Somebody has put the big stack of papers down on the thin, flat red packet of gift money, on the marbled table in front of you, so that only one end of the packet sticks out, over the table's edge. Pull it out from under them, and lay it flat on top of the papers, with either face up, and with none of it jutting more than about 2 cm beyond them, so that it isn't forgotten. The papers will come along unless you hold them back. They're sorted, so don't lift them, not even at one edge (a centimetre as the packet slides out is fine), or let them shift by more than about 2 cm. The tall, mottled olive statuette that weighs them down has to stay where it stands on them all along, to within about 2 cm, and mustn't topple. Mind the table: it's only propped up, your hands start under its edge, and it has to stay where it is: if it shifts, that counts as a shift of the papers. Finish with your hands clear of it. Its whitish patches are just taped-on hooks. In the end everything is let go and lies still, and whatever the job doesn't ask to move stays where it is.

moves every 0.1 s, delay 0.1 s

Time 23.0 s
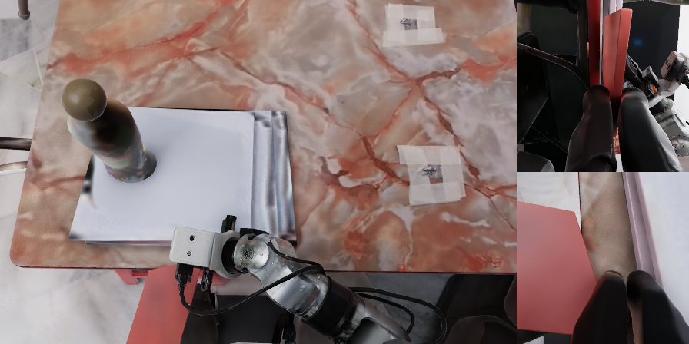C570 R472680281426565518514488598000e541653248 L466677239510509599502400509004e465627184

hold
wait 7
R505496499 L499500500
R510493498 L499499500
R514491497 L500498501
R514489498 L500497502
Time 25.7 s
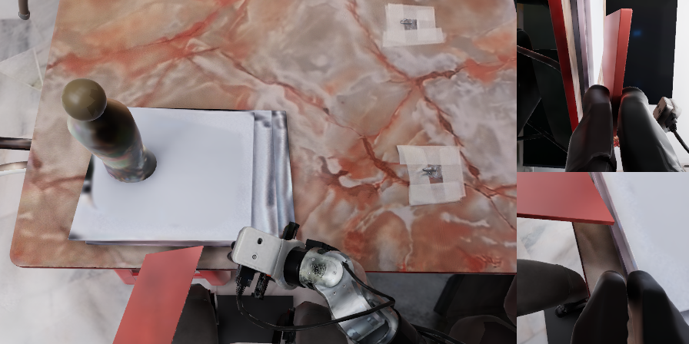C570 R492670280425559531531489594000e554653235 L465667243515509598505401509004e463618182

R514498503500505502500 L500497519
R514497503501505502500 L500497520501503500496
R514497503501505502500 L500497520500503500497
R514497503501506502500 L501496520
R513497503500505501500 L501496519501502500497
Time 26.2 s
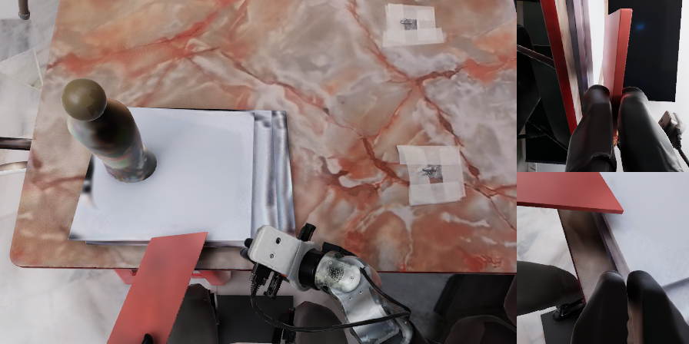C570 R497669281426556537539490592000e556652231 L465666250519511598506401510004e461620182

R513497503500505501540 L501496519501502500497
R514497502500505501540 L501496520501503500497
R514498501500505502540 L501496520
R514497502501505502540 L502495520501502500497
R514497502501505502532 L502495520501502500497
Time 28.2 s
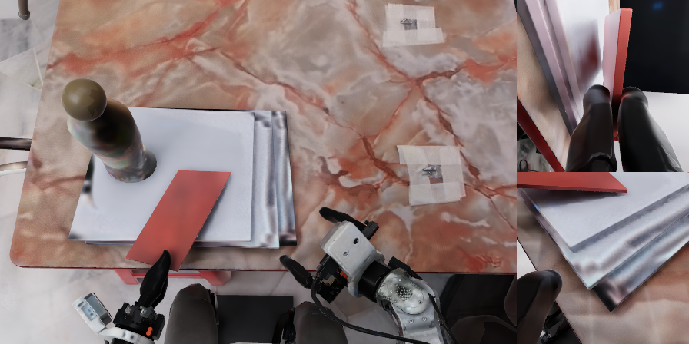C570 R518663285434546560565494576075e557649215 L469666278529519594512402516004e454637191

R514499501499505502500 L507492518501502499497
R512500500499504501500 L506493517
R510500500499503501500 L505493515500501499497
R509501499499503501500 L504494515
R508501500499503501500 L504494514
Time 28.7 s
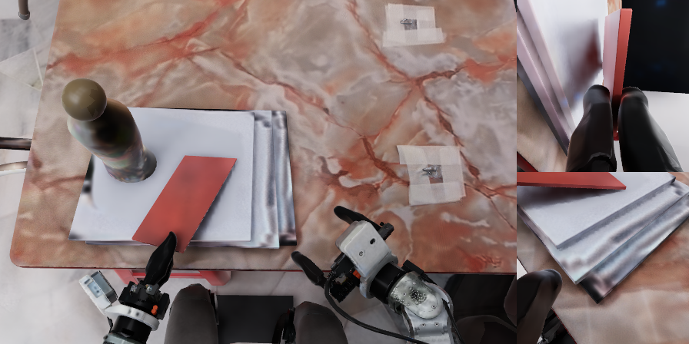C570 R523662285437544564570495572075e557648213 L471666284530520593513402517004e453642195

R508501500499503501500 L503495513501501500497
R507501500 L503495512
R507502499499502501500 L503495511500500500497e504509508
R506502499 L502496510e506509508
R506502499499502501500e506495497 L502496509
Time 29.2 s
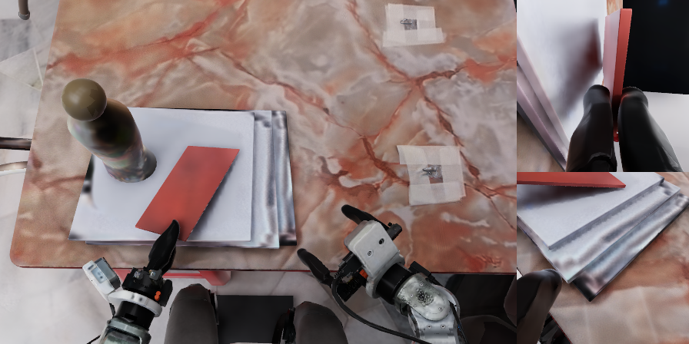C570 R525661286439542567572496569075e556648212 L472666288531521593512402518004e453645198

R505501499e506495497 L502496509
R505502499 L502496508
R503502499 L502497508
R503502499 L502497508500501500497
R503502499 L502497508
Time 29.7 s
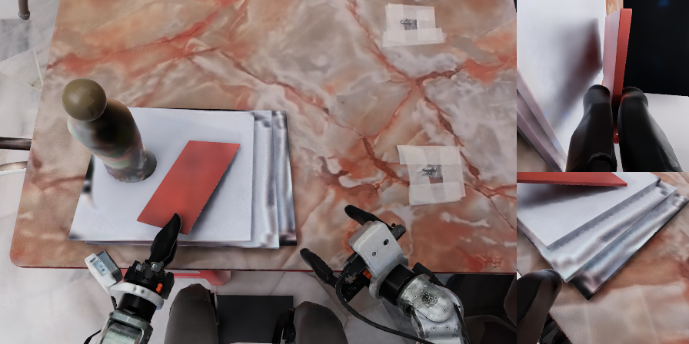C570 R526661286439542567573496569075e557647211 L472666291530521593513402518004e454647200

R503503499 L502497508
R502503499 L501497508
R501502499 L501497508500500501497
L501497508e505507508
L501497509
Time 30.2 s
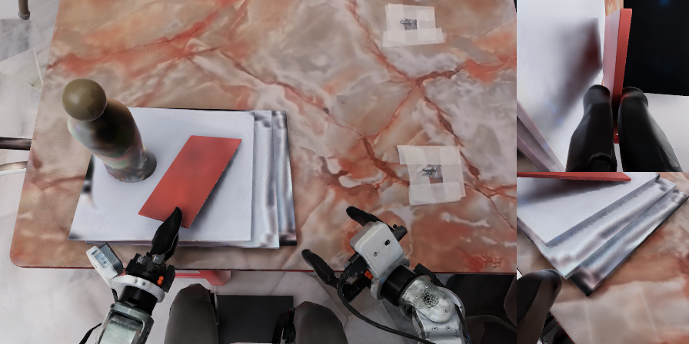C570 R526661286439542567573497568075e558647211 L473665293531521593512402518004e454649202

L501497507
L501498505
L501497503
L501497503
L501497503
L501497503
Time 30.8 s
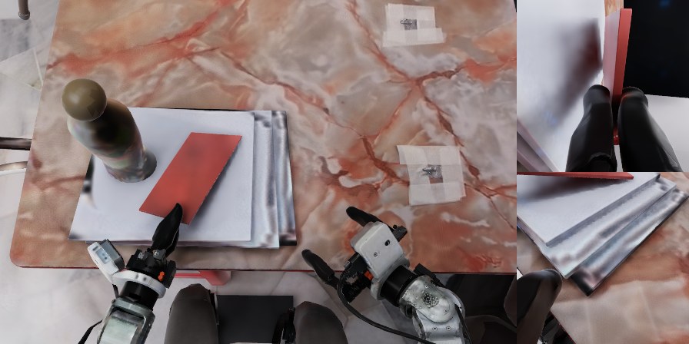C570 R526662285439542567573497568075e558647211 L473665294531521593512402519004e455650204

L501497502
L501498502
L500498501
hold
hold
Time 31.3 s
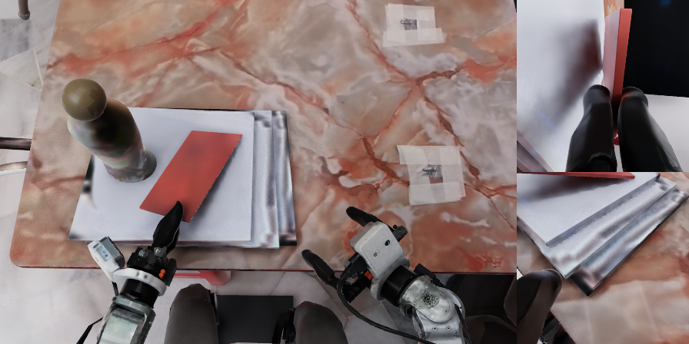C570 R526662285439542567573497568075e558647211 L473665295531522593513403519004e455650204

hold
L501503501496503507514
L502506501493506514512
L504505501493508518520
L505503502494508518512
L507504502493508518518
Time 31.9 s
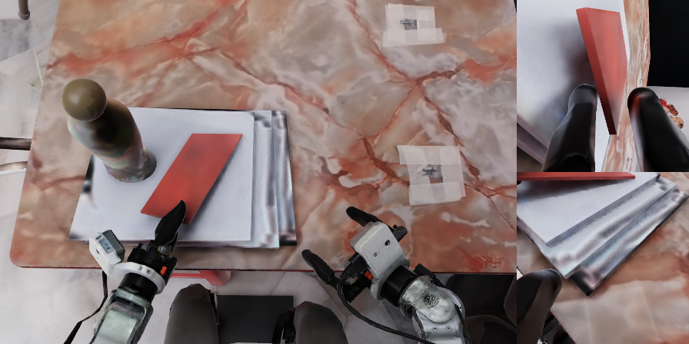C570 R526662285439542567573497568075e558647211 L473668295531536588531409527023e452651207

L508505502493508519512
L507503501493508519506
L505505498492508520500
L502504493494506513500
L499502489497503506500
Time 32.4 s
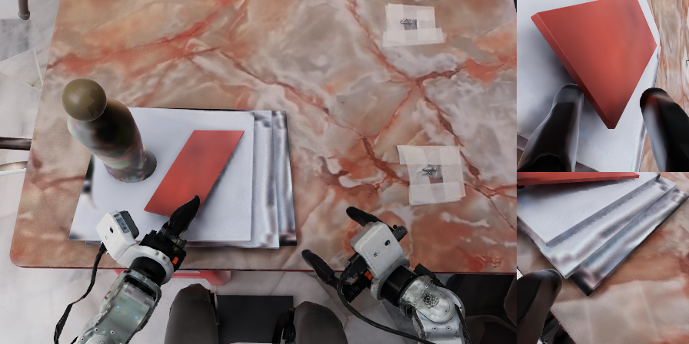C570 R526662285439542567573497568075e558647211 L475670296528554579558424531037e448653214

L497500486
L496499485
L497499489
L496497489502501499500
L496496488504501499500
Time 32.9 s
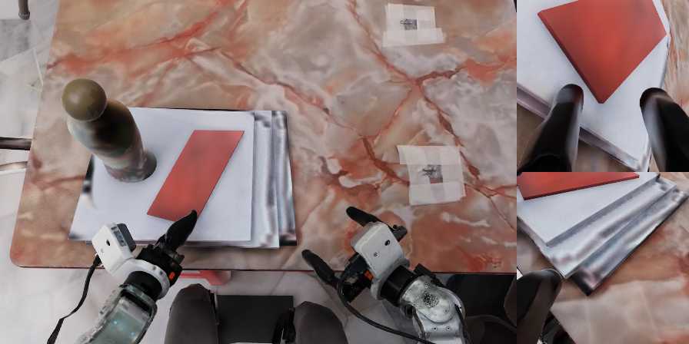C570 R526662285439542567573497568075e558647211 L474670290528556578560427532037e447650209

L495495486505500499500
L496495490505500499500
L495492492507500498500
L494491492508501498500
L493492490508500498500
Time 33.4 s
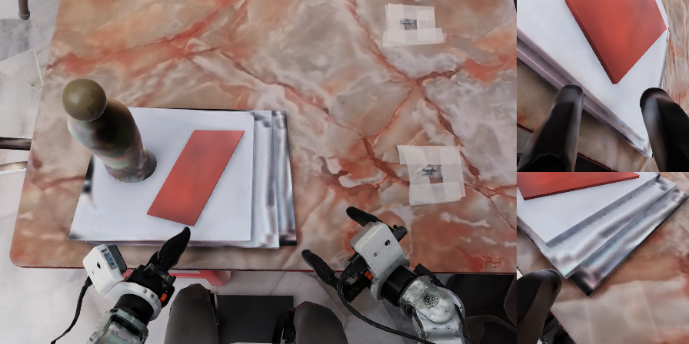C570 R526662285439542567573497568075e558647211 L471670283528553580559425529037e447644200

L493492490508501498500
L492492489508500497500
L493492490508501498500
L492494490507500498516
L491495489507500498516
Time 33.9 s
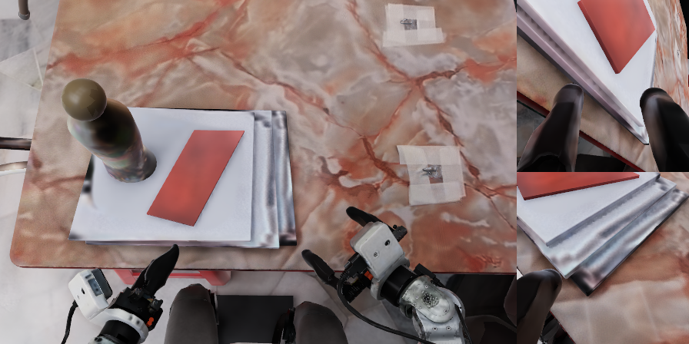C570 R526662285439542567573497568075e558647211 L468668278530545584557421522041e448636192

L490496488507500498509
L491496489507500498500
L491496490507500498500
L492496490506500498500
L493497491505499499500
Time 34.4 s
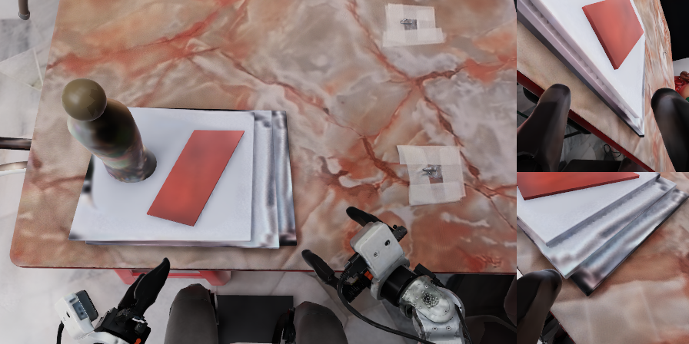C570 R526662285439542567573497568075e558647211 L465667272532537587555418515053e450630188

L493497492504499499523
L493498492504500499523e499491497
L494498492504500499513
L494499492503500499500
L495499493503499499500
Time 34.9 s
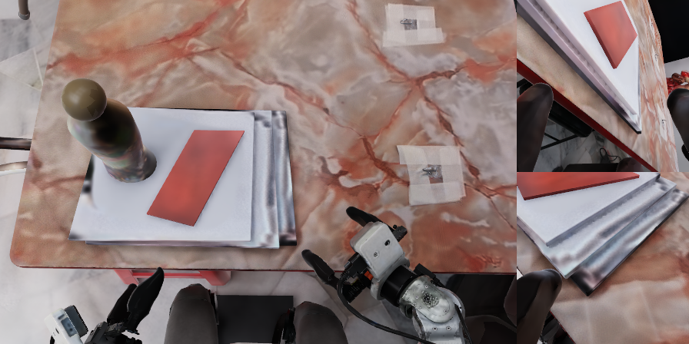C570 R526662285439542567573497568075e558647211 L463666269532532589553416511075e450626186

L496499493
L495499494502500499500
L496499494502500499500
L495499494503500499500
L495498494
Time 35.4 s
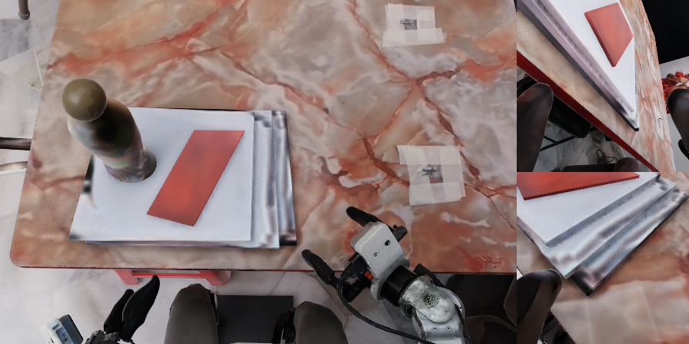C570 R526662285439542567573497568075e558647211 L462666267532529590552415509075e451625186

L495499493
L495499493502499499500
L495499493
L495499494502500499500
L495499494502500499500
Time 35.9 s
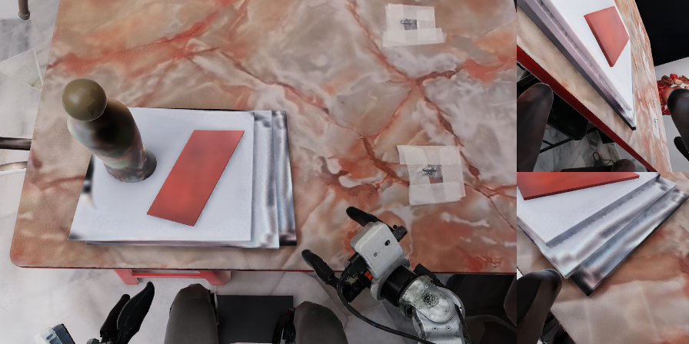C570 R526662285439542567573497568075e558647211 L460666265532526591551414506075e451624185

L495499494
L496499496
L497499497
L497499498
L497499498
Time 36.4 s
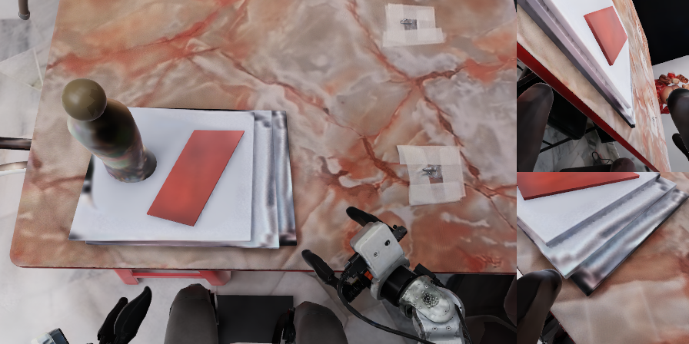C570 R526662285439542567573497568075e558647211 L460666264533525591551414505075e451623185

L497500498
L498500499
hold
hold
hold
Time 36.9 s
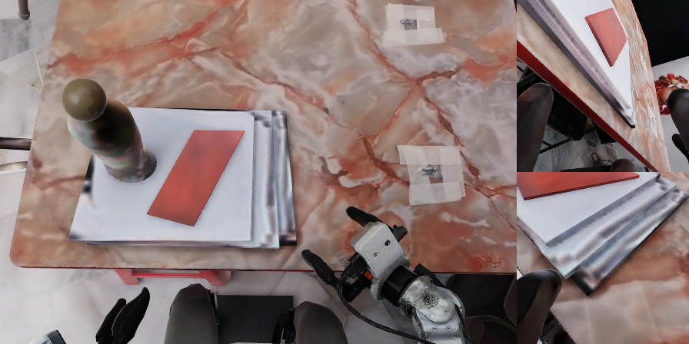C570 R526662285439542567573497568075e558647211 L459666263533525591551414505075e451623185

hold
hold
hold
hold
hold
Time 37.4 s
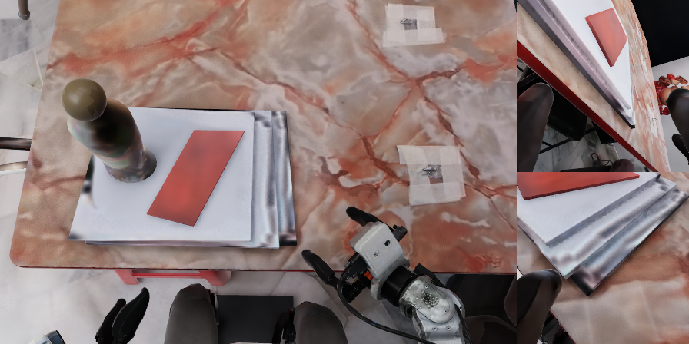C570 R526662285439542567573497568075e558647211 L459666263532525591551414505075e451623185

hold
hold
hold
hold
hold
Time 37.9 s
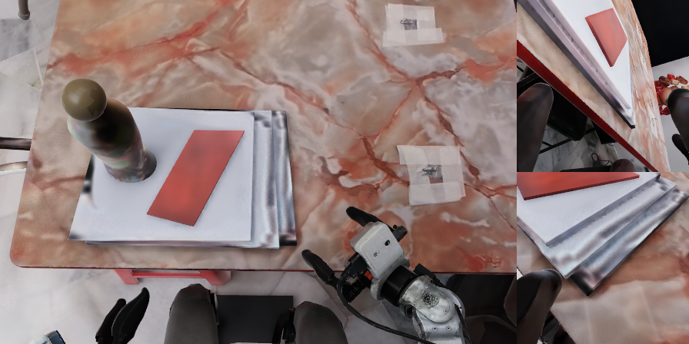C570 R526662285439542567573497568075e558647211 L459666263532525591551414505075e451623185

done
